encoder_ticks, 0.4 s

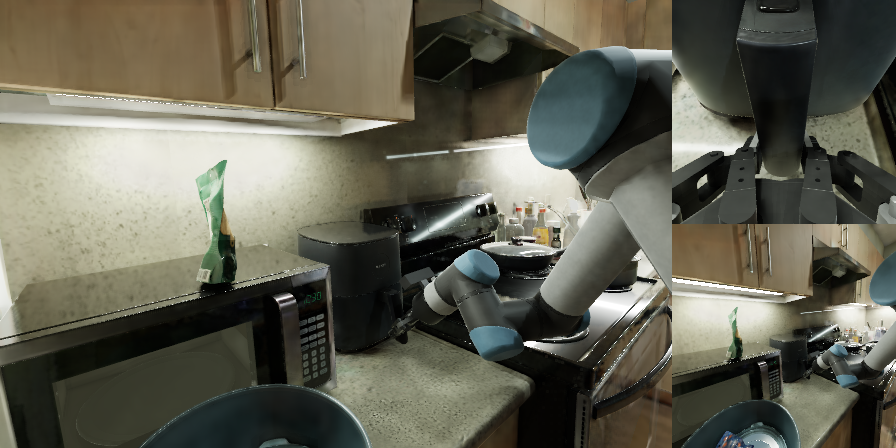R joints -206 -53 112 -190 -70 -21, 715 -101 61, 71 4 -71, 5 -100 0, 30. Camera 171 466 450, 81 -57 -14, -58 -81 -5
-291,1450,3318,-117,1248,1809,30

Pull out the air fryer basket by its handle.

-302,1427,3356,-127,1256,1799,0
